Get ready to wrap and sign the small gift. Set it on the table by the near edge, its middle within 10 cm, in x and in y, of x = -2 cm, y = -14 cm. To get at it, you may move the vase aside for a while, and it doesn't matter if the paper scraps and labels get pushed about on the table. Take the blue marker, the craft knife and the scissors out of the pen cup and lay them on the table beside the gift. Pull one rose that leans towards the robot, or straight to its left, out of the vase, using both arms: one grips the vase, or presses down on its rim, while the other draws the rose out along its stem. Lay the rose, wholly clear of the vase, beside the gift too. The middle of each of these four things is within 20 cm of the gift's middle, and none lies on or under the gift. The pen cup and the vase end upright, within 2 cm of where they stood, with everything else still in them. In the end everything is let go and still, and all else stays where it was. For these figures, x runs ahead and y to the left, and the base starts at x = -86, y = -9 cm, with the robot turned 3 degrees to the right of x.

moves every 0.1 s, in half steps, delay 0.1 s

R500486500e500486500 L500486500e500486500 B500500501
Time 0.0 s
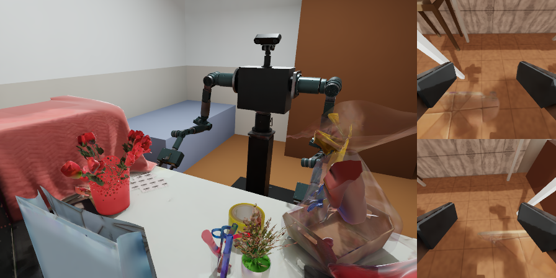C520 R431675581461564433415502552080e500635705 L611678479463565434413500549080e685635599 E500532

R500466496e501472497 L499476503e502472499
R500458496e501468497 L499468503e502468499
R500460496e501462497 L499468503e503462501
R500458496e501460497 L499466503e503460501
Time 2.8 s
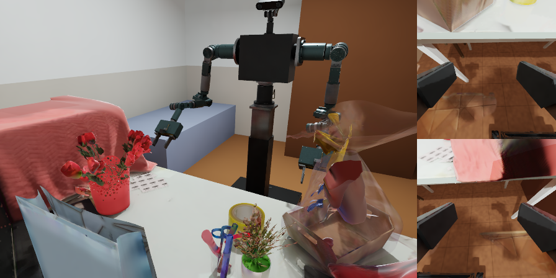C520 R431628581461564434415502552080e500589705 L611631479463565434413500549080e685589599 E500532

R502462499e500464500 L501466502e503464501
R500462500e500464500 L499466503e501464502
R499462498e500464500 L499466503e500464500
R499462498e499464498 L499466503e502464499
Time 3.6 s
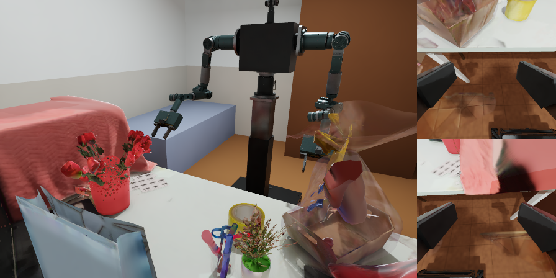C520 R431614581461564434415502552080e500575705 L611617479463565434413500549080e685575599 E500532

R499462498e500464500 L501466502e503464501
R501462497e500466500 L499468503e502464499
R502462499e500466500 L498468501e502466499
R499462498e502464499 L500466500e500464500
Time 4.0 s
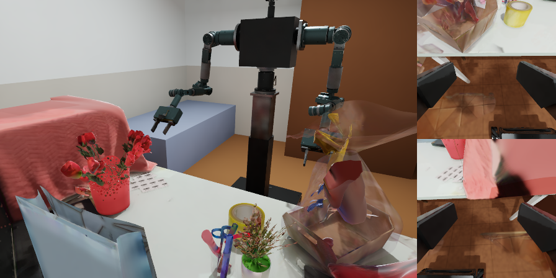C520 R431607581461564434415502552080e500568705 L611610479463565434413500549080e685568599 E500532

R499462498e502464499 L501466502e500464500
R499462498e500464500 L499466503e503464501
R499462498e500464500 L499466503e502464499
R502470499e500474500 L499476503e502474499
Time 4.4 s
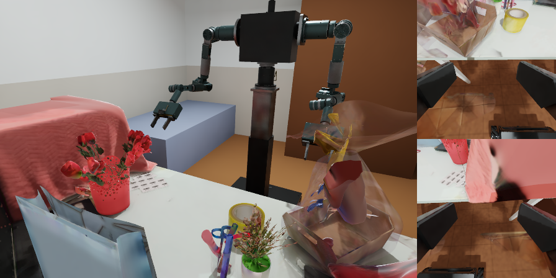C520 R431600581461564434415502552080e500561705 L611603479463565434413500549080e685561599 E500532

R502486499e500488500 L498490501e500488500
R499496498e502494499 Le500494500
R499496498e501494497 Le501494502
R499496498e500494500 Le503494501
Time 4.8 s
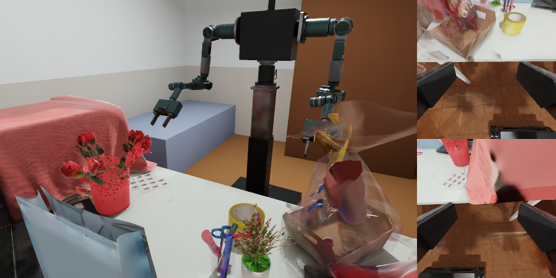C520 R431597581461564434414502552080e500559705 L611601479463565434413500549080e685559599 E500535

Re500494500 Le503494501
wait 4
E500631
E500631
E500586
E500524
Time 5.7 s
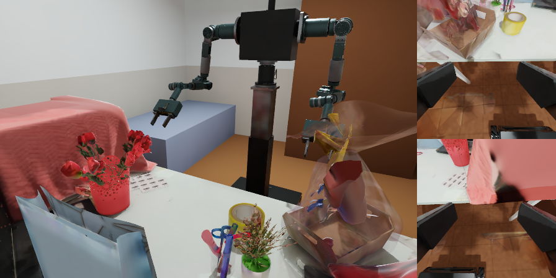C520 R431597581461564434414502552080e500559705 L611601479463565434413500549080e685559599 E500554

hold
hold
R514490501502504496500 L497494506505498497495
R530482503505510492500 L491488512513496495495
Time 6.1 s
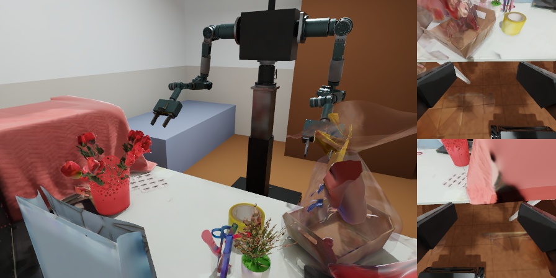C520 R431597581461565434415502552080e502559703 L611601479464567435413500549079e684559598 E500558

R560464504508520486488 L475472521524492490487
R583452507511528480488 L469464530532488488488
R603442505512532477485 L458454534540486486481
R611438507515536475488 L454450541545484483484
